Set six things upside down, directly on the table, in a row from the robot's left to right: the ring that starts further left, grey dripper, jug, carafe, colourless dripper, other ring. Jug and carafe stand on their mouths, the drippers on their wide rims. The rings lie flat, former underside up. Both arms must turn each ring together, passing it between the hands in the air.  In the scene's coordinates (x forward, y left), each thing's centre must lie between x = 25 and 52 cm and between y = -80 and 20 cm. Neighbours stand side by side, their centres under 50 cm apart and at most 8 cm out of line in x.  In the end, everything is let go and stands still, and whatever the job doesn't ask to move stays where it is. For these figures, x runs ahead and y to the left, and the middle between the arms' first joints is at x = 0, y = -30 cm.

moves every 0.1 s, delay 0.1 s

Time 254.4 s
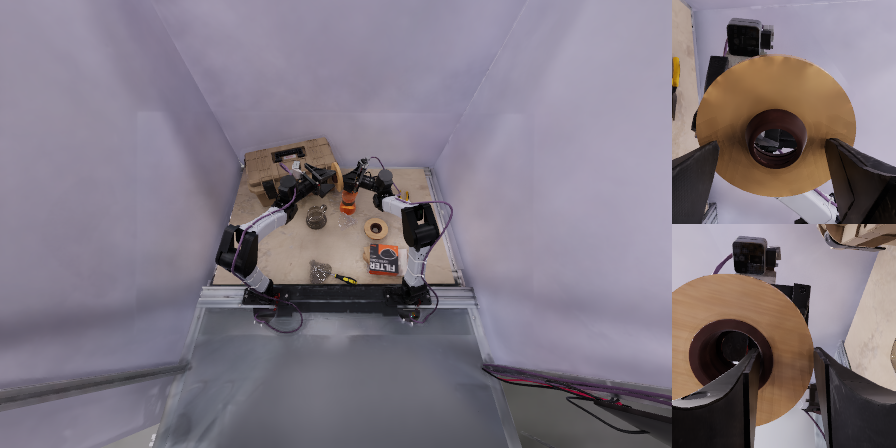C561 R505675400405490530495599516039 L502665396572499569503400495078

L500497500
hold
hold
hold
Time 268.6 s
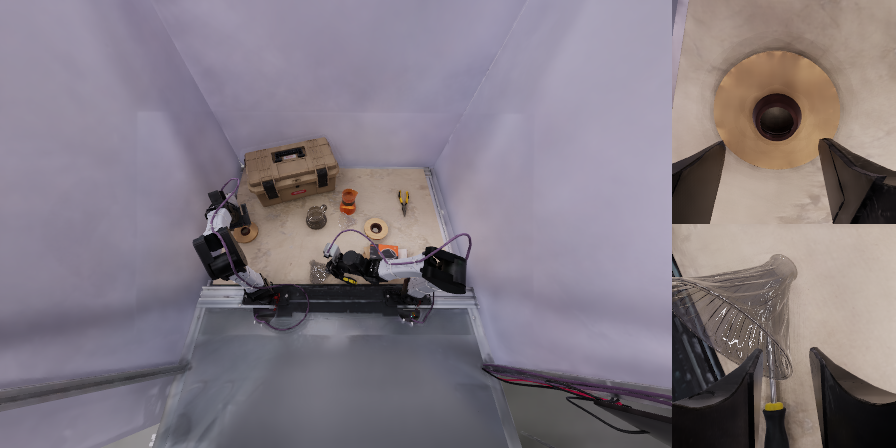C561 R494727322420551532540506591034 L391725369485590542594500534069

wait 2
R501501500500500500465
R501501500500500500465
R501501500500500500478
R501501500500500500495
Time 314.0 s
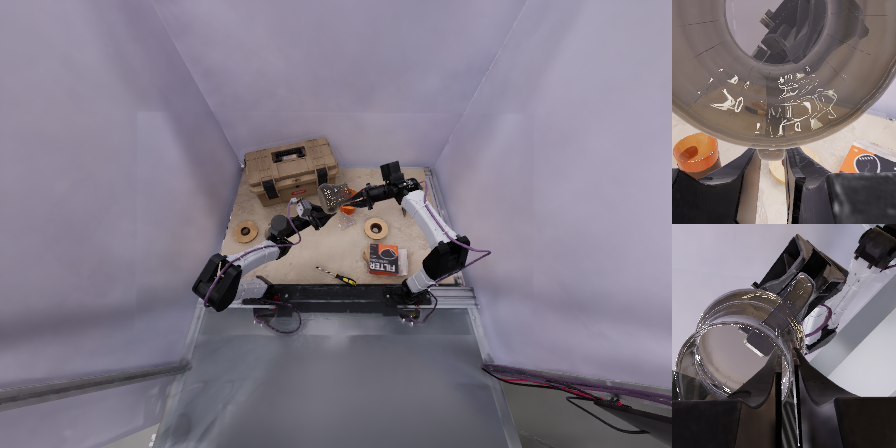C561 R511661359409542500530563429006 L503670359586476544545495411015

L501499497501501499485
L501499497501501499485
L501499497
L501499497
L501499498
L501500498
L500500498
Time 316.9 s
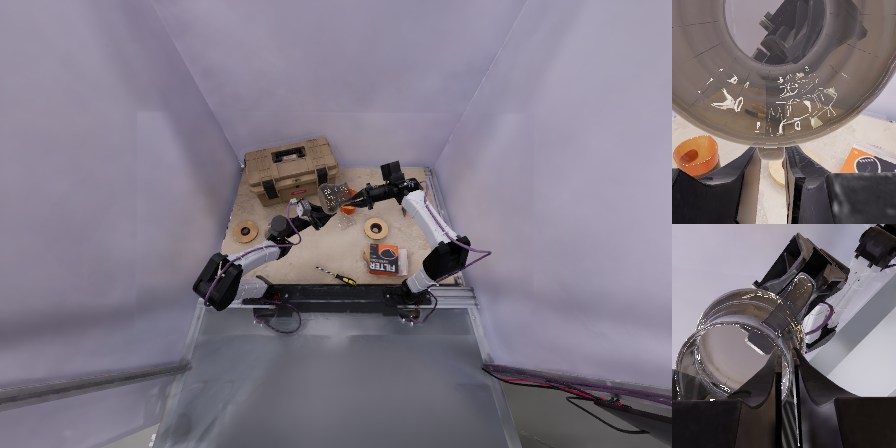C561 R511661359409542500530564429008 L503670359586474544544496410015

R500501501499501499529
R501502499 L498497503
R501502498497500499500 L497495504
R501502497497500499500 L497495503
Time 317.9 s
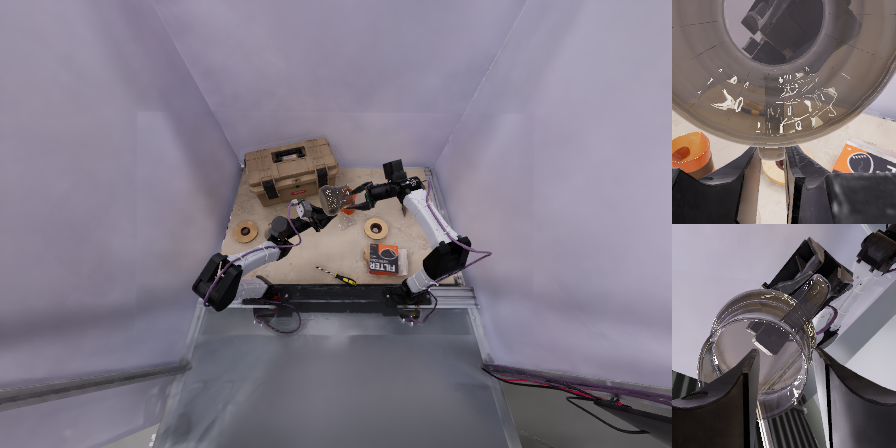C561 R513660362410543503529564429039 L504671358587475542542495410015

R527522510499498497500 L486506503496497505490
R523532505499498493500 L480516504491495510490
R522538503500499489500 L478526504488495513490
R516532501500499490500 L486530503488497513490
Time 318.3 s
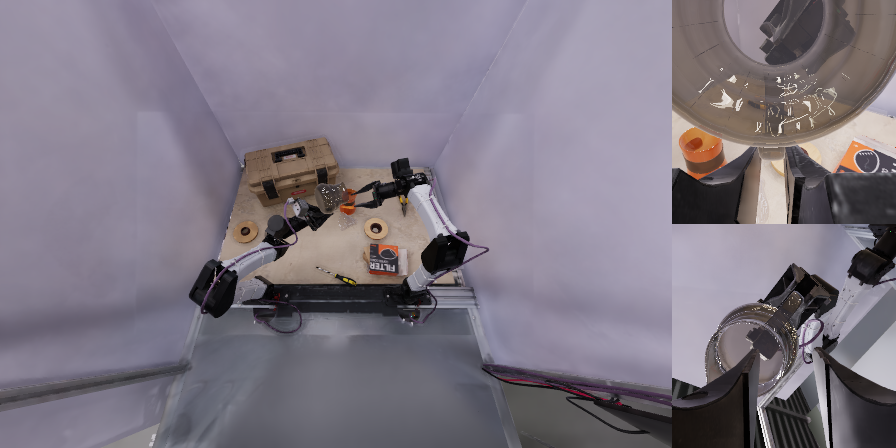C561 R521666367412548504530562427039 L499670359586479547547494412015

R518538500500500486500 L487540505484497516490
R520545500498501483500 L487545506482496518490
R523552500497502479500 L483546505481495520490
R526557499496502477500 L481541505483494520490
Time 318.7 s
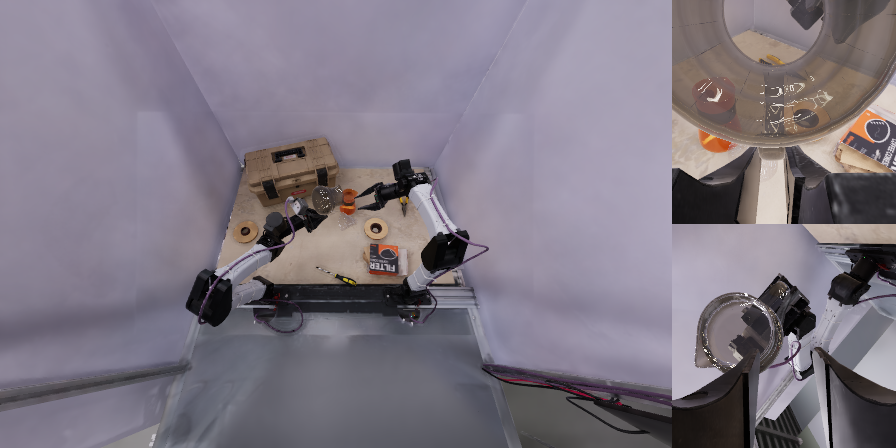C561 R525673368418557507536560429039 L494681361584498554553488416015

R528557498496502476500 L479539503483493521490
R529556497496501476500 L477539503483493521490
R530555497496501476500 L475539501482492522490
R531554496496501476500 L473538500482492522490
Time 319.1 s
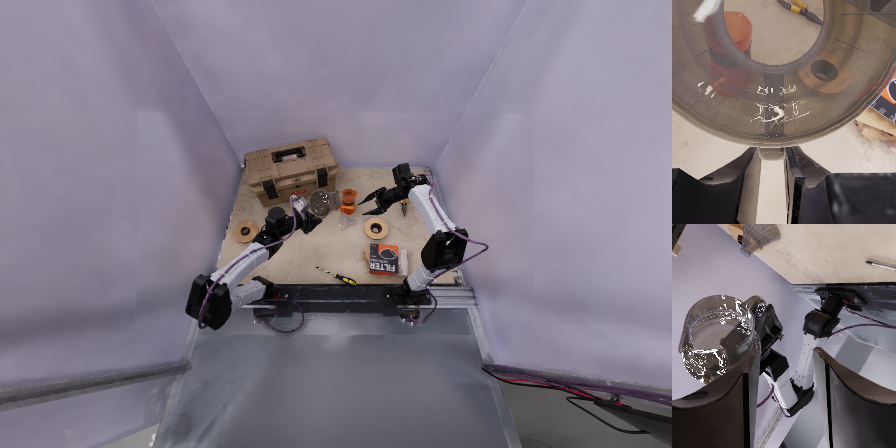C561 R531685368432573509545552427039 L488691362579523558561484423015

R532553496496501476500 L472537498482493522490
R533552496496500476500 L470537497482493522490
R534550496496500476500 L469537496481493522490
R535550496495500476500 L468537494480494522490
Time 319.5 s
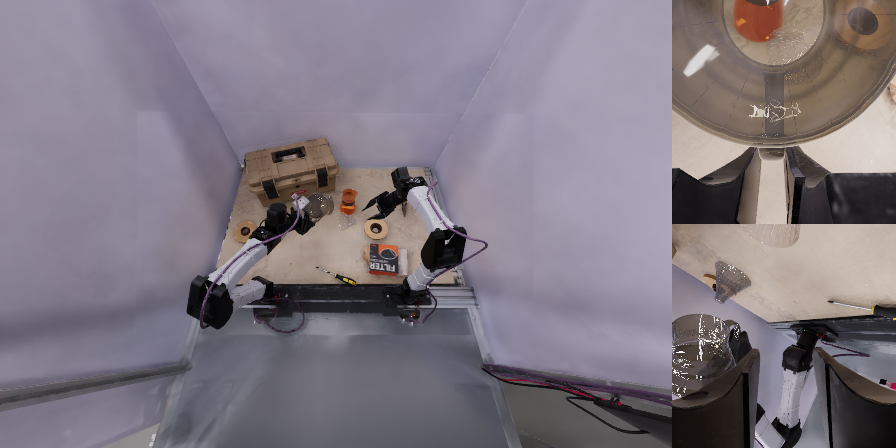C561 R538696369448585510553541426039 L480700362567546559571485431015

R536550496495500476500 L467534493480494522490
R536549496495500476500 L466532492480494522490
R537548496496500476500 L465531489480495522490
R537546497496500476500 L464530487480495522490
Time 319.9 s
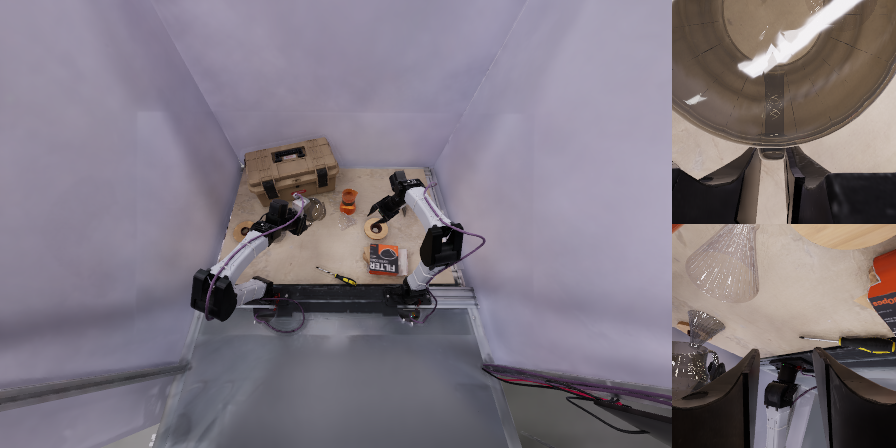C561 R546707369467594508559527424039 L470709361551568553579488440015

R538546498497499476500 L462530484480495522490
R539546498496499475500 L461529482480495522490
R531537496497499480500 L471522485485497516490
R528533493496498482500 L475522485487498513490
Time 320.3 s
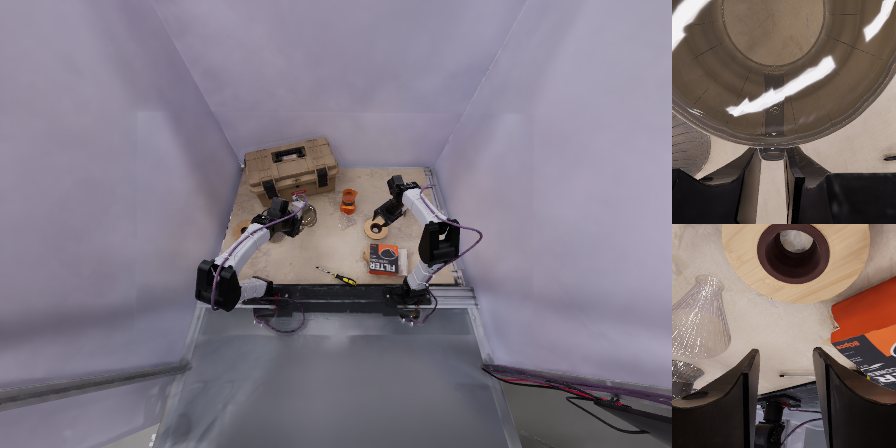C561 R554717369486599507563514423039 L460716358533584543584494447015

R525529491496498483500 L480521485490499511490
R524528489496498483500 L482522486491499510490
R520525489495498486500 L486521487491499508490
R515520490496498490500 L490524487491500506490
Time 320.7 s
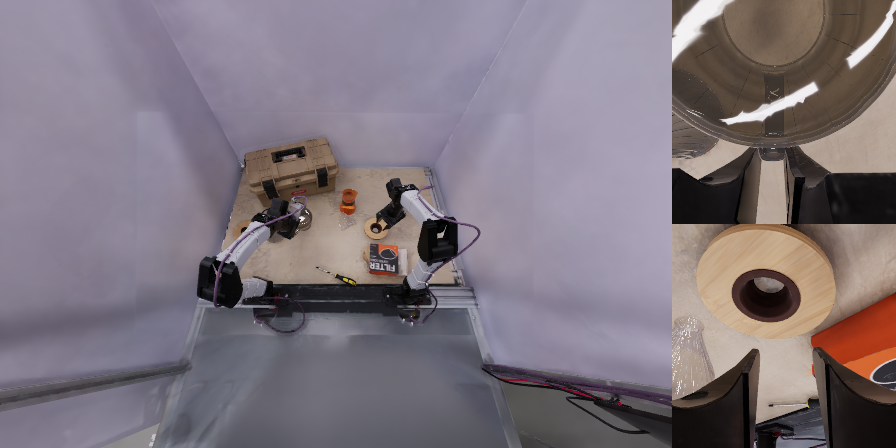C561 R560722369499600506563505423039 L455719357524589540586499449015

R510515492496498493500 L493527486492501504490
R507513491496498495500 L495528486492501503490
R506512490496498496500 L496525489494501502490
R506512490496498496500 L498519493495501502490
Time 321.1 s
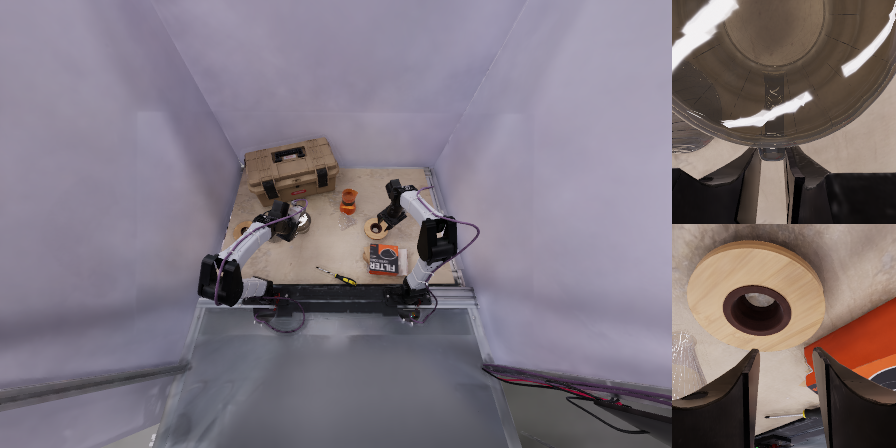C561 R562723369503600506563503422039 L453723354521591536587500450015

R506512490496498496500 L498518495496501502490
R505510491496498497500 L498519495496501502490
R503506495497498498500 L498520493496501502490
R501503498 L498519492495502501490
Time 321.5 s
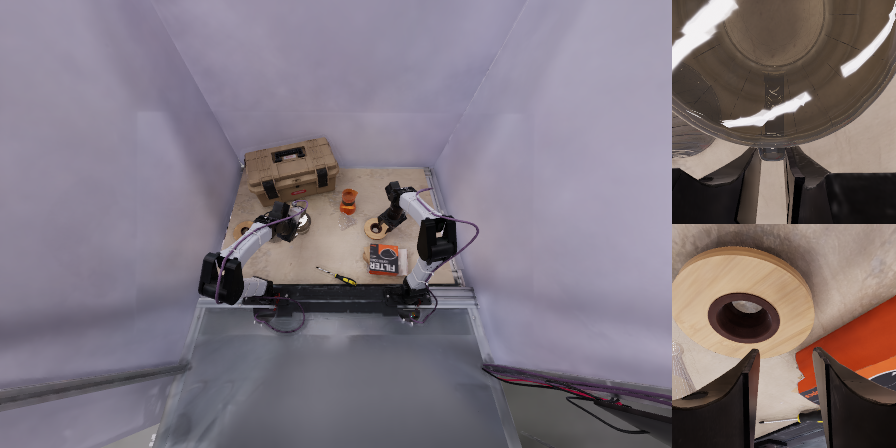C561 R563726367505600503564499423039 L453725355521591537587500450015

L499517492496502501490
L499515493496502501490
L499514493495502501490
L499512492495502501490
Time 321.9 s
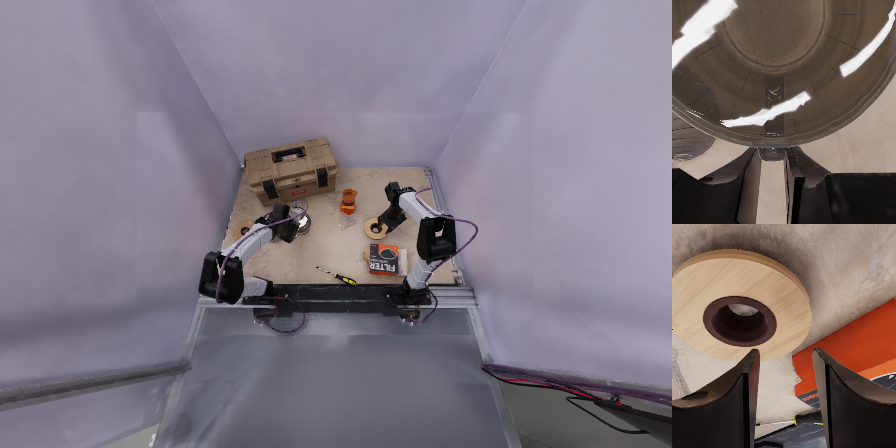C561 R564727367506600503565498424039 L453727355520591537587501450015

L499512492495501501490
L499511492495501501490
L499511492496501501490
L500508493496501501490
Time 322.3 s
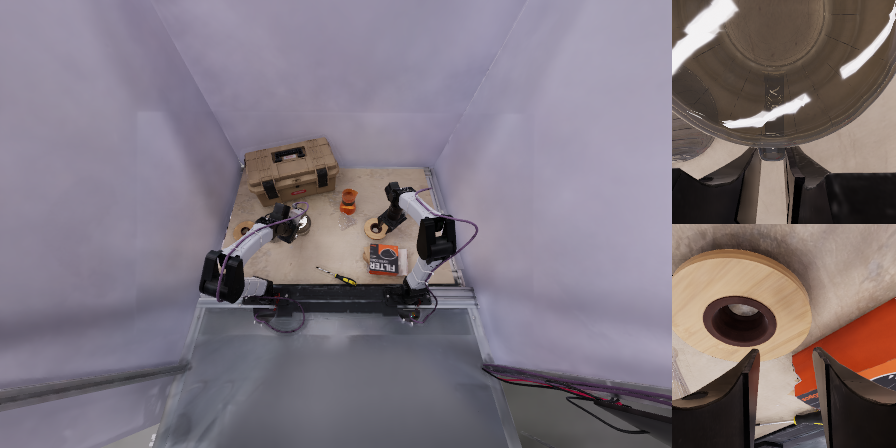C561 R564727367506600503565498424039 L453729354520591535587500450015

L500504496
hold
hold
L501498500
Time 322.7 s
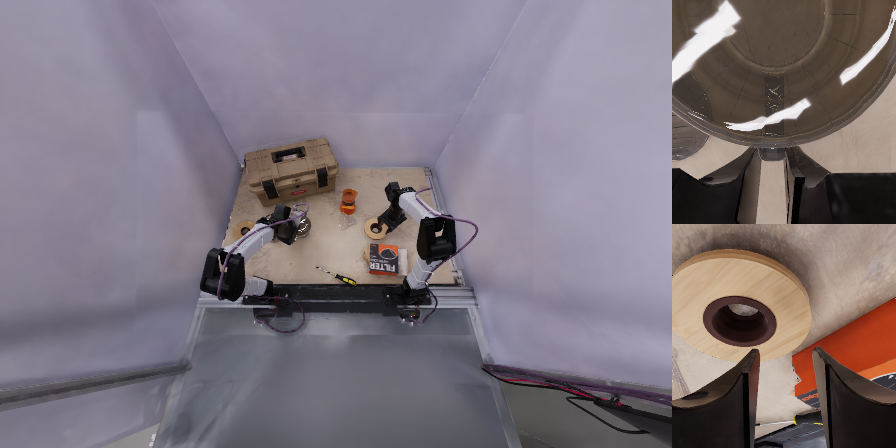C561 R564727367506600503565498424039 L452730353519592533586500450015

L501498499
L501499499
L501498500
L501499500
L501498500
L501498500
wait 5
L501499502
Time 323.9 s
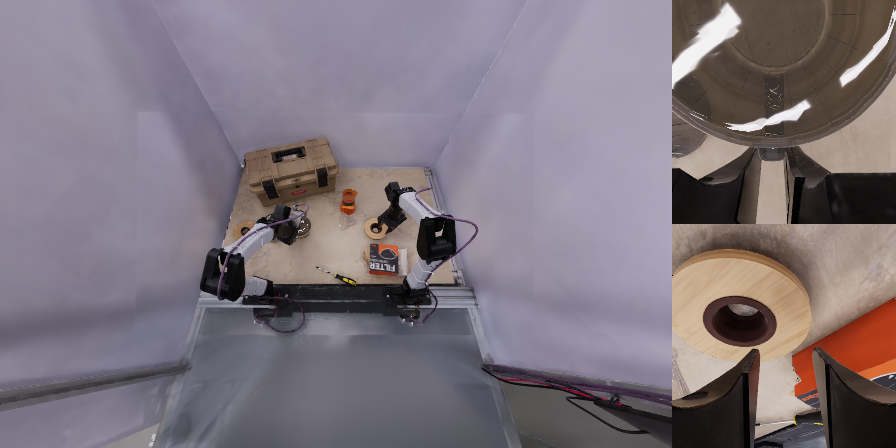C561 R564727367506600503565498424039 L452730353519593532586500450015

L501499502
L501499502
R500508499500500500526 L501499502501500499531
R501517498500500500526 L501499502501500499531
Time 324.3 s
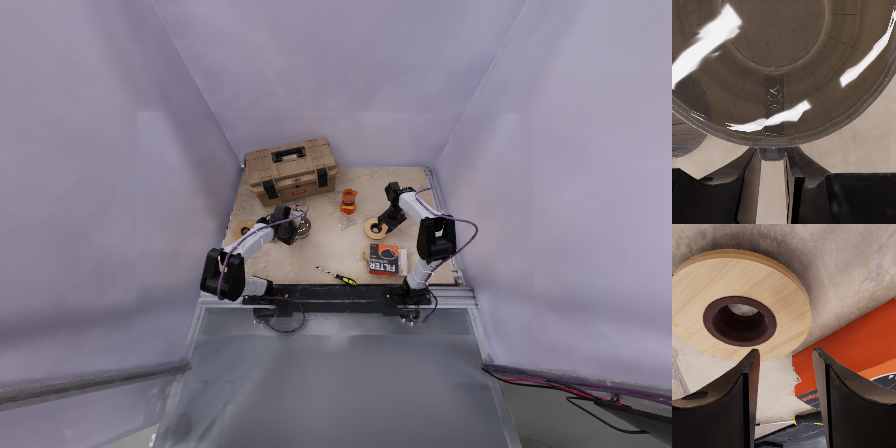C561 R564727367506600503565498424042 L452730352519593532586499450015

R502524497499500500519 L499491499501500499529
R502528497 L496487493
R501522501 L495487491
R501516503 L493486489
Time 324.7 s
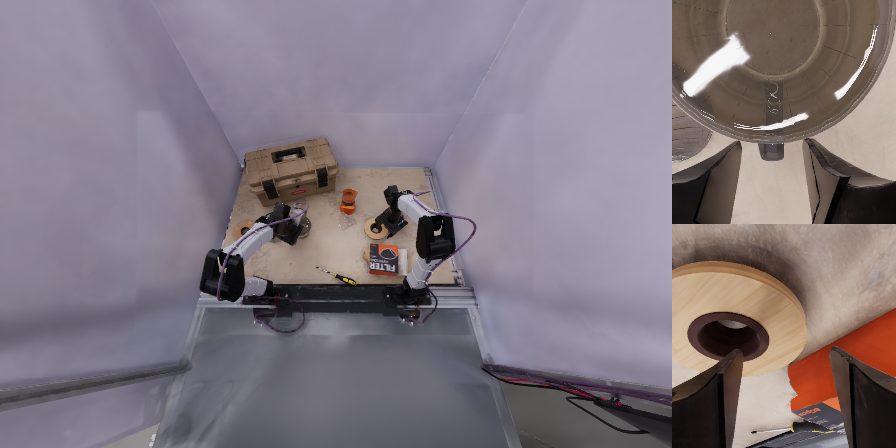C561 R564732365507600500565496424065 L453728354521591534586499449045

R501512504 L492489486497499502500
R501511503 L491491485496499502500
R501511501 L491493485496499502500
R501510501 L491493486497499502500
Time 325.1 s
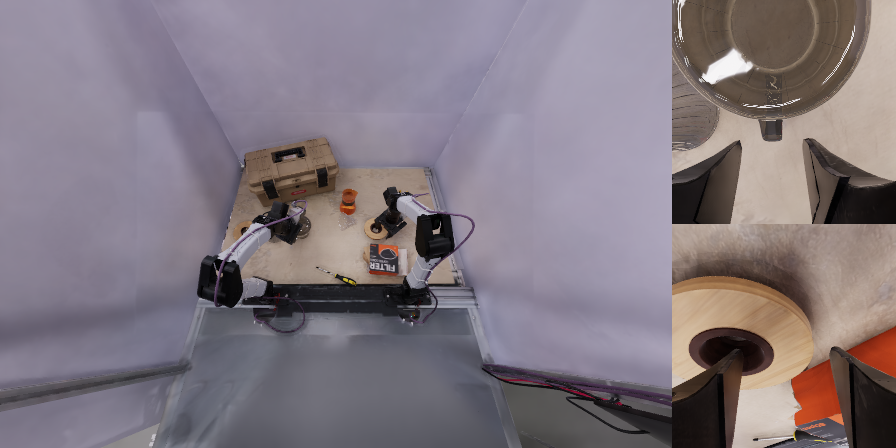C561 R564735366506600502565497424065 L453723353522591536586500448045

R501509501 L491494487496499502500
R501508501501500500500 L491494488496499502500
R501507501 L492495489497499502500
R501505500 L492497489497499501500
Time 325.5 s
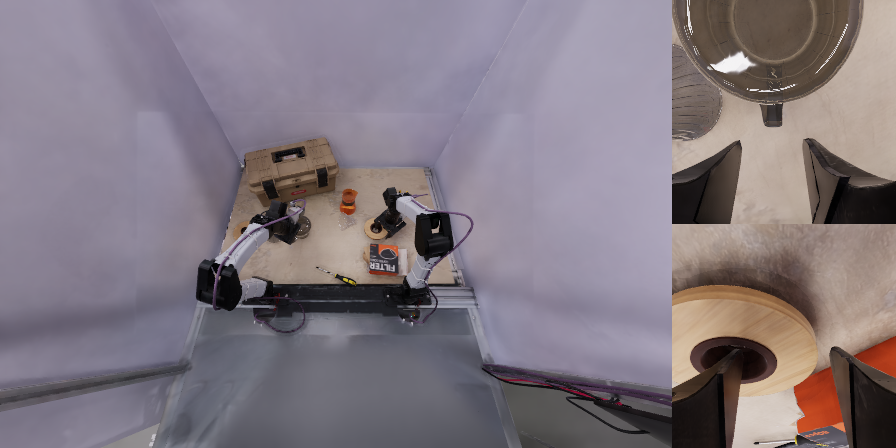C561 R564736367506600502565497424065 L452720352521591535586500448045

R501504499 L493499489497499501500
R502504499 L494501490497499501500
R502504498 L495502491497499502500
R502504499 L495502492497499502500
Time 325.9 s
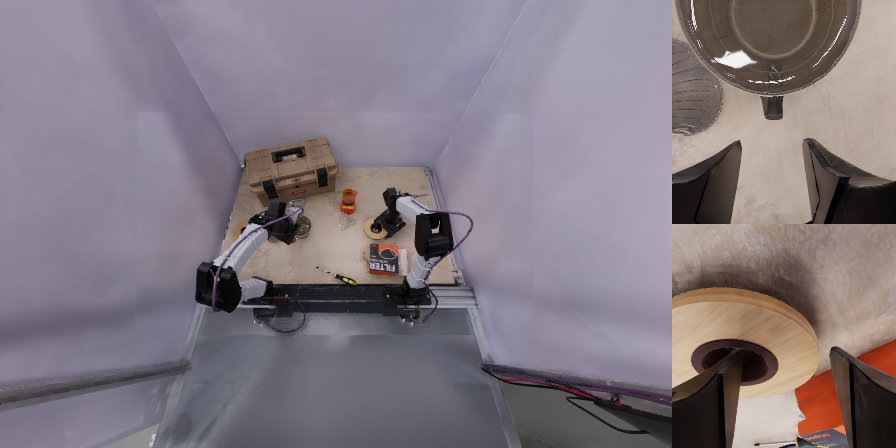C561 R564737367506600502565498424065 L452719351522591535586500448045

R501502499 L495502492497499501500
L495502493498499501500
L496501495
L497502497
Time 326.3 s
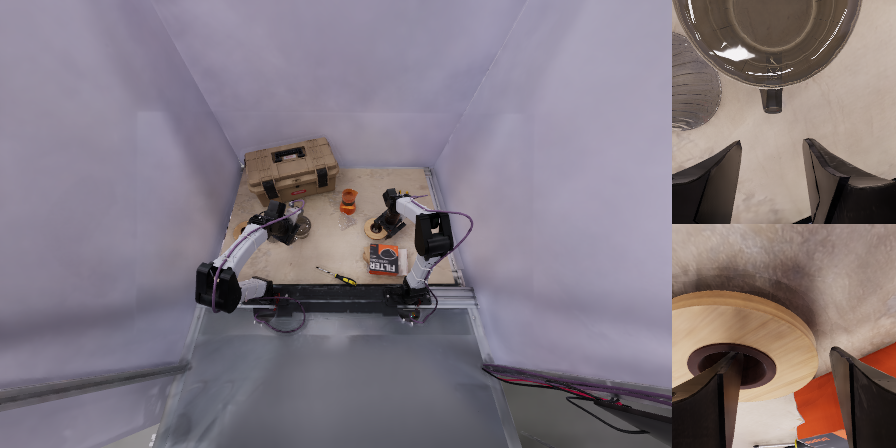C561 R564737367506600503565498424065 L451719350521592534586499449045

L498503497
L498504498
L499504498
L499503499
L499503499
L499503499
L499503499
L499503499
L499503499
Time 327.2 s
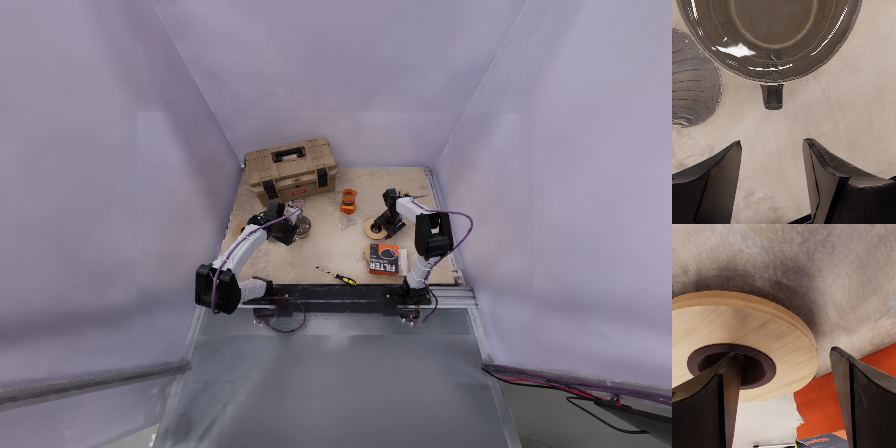C561 R564737367506600502565498424065 L451719349521592534586499449045

L499502499
hold
hold
hold
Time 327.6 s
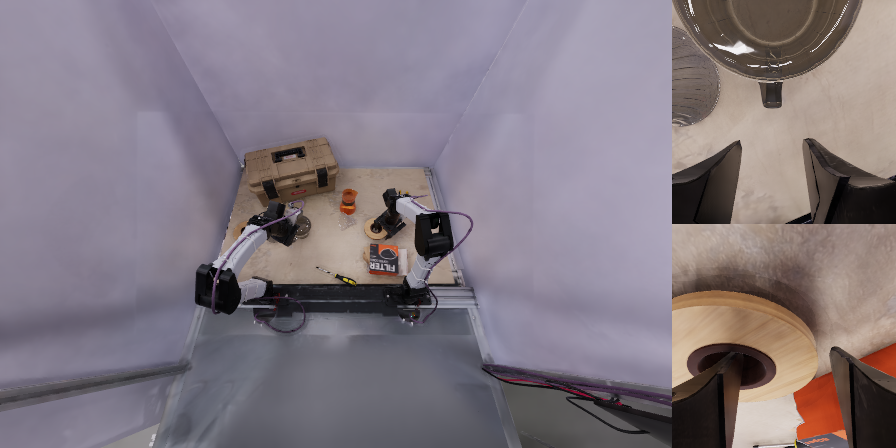C561 R564737367506600502565498424065 L450719349521592533586499449045

hold
R500500500500500500460
R501500500500500500460
R500500500500500500460
R500500501500500500460
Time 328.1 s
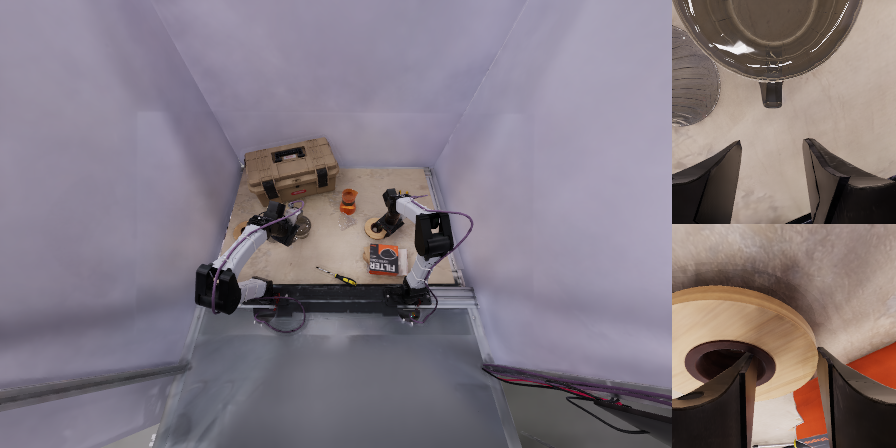C561 R564737367506600502565498424042 L450719349521592533586499449045

R500500500500500500460
R500500501500500500460
hold
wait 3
R500494501 L501500501500500500533
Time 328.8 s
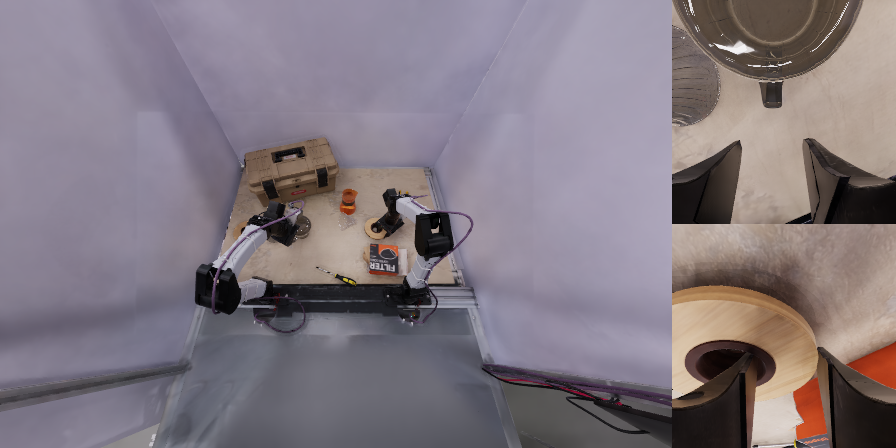C561 R564737367506600502565498424042 L450719349521592533586499449045

R500489501 L500500501500500500533
R502476503501500501490 L501494500500499498523
R503464506503500502490 L502489500500498497500
R499451514508500507490 L507471500501494490500
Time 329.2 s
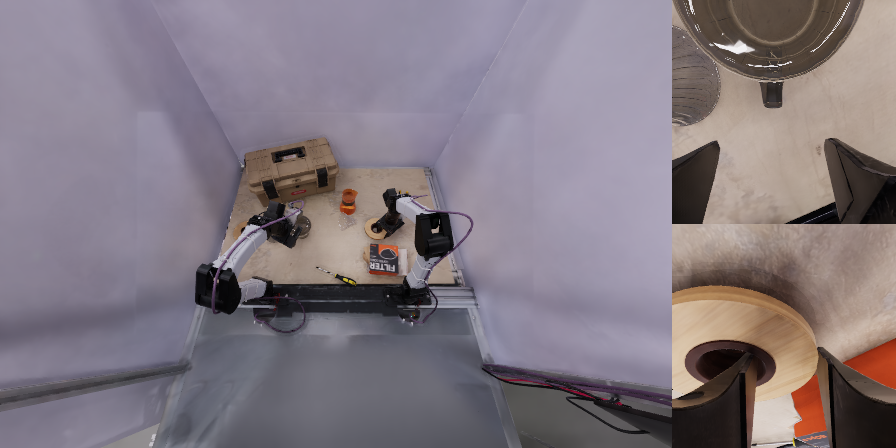C561 R564736366506600501565497424042 L450720349521592533586499449077

R495443519513500512490 L512453501501492483500
R487442517516498518490 L521441507503489477500
R480445513516497521490 L529438511503489473500
R473451510516495524490 L536451512500490471500
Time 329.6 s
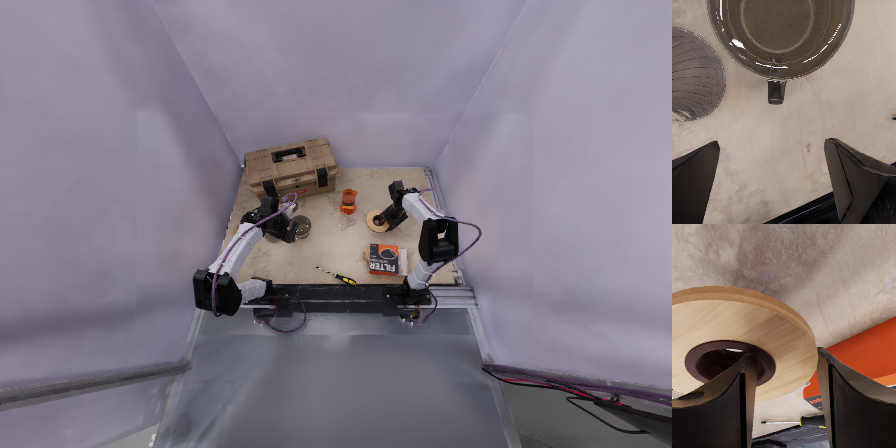C561 R563724370498599511565509425042 L451710352527589538589491456077

R469455509516494525490 L539460514498491469500
R465458513517494526490 L541468520497492468500
R462461516518494526490 L544469527498492468500
R458463518518494527490 L545465533500493467500
